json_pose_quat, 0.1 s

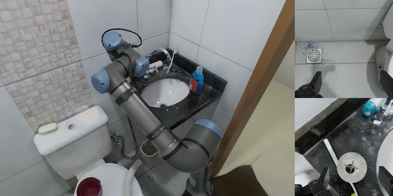R 603 -381 116, 37 -33 -87, -66 -75 0, 76. L 371 363 -70, 47 1 -88, 2 -100 0, 88. Camera -118 1 701, 60 -43 -68, -58 -81 1
{"right": {"position": [0.603, -0.381, 0.116], "rotation": [0.092, 0.905, -0.340, 0.239], "gripper": 0.076}, "left": {"position": [0.371, 0.363, -0.070], "rotation": [0.004, -0.970, -0.007, -0.245], "gripper": 0.088}}

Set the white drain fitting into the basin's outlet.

{"right": {"position": [0.607, -0.384, 0.104], "rotation": [0.093, 0.905, -0.340, 0.238]}}
